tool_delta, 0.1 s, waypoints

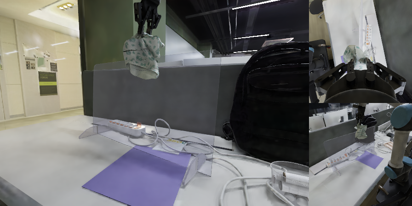R -41 -198 631, -20 97 16, 62 0 78, 35. Camera 295, 0 13 99, 100 -1 0

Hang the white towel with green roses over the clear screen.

R501539499507501502466
